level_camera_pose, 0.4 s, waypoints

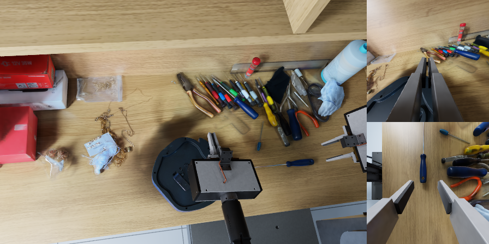R 477 717 207, -41 91 -5, -11 0 99, 37. L 149 695 227, -12 33 94, 98 18 7, 2. Camera 804, 10 93 36, 99 -11 0
R619679302459591495489500599037 L537674307488533594598518507002

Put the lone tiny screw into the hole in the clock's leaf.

R619679302459591495489501599036 L537674302497519598600501503000
